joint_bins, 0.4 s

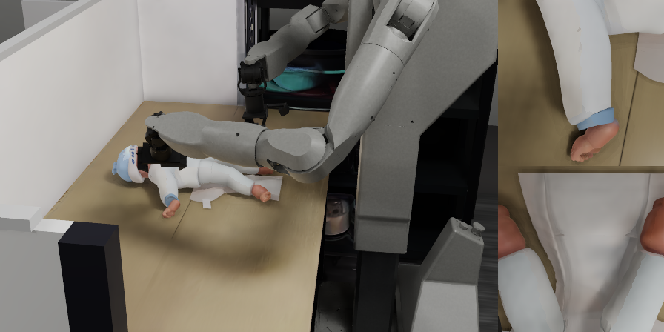R joints -51 -44 82 113 31 23 84, 394 -73 167, -10 0 -99, -3 100 0, 89. L joints 31 37 -39 -80 -1 25 65, 634 161 157, 12 -58 -81, -98 -21 0, 89. Torso joints -240. Base. Camera 136 1894 1010, 13 -89 -43, -99 -14 0

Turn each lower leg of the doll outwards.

111 125 134 138 114 122 131 255 128 128 128 128 128 128 128 255 128 128 128 128
